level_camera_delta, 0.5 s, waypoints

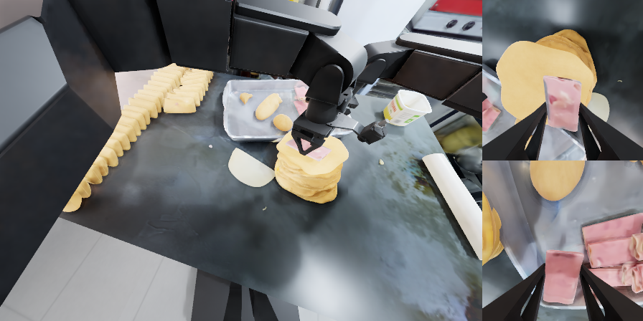R 297 335 378, -12 99 0, 12 2 99, 52. L 174 281 207, 13 98 -13, -68 -1 -73, 47. Base. Camera 395, 0 87 50, 100 0 0

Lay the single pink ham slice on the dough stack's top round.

R500500500500500500496 L501509498499502500512 B500500500
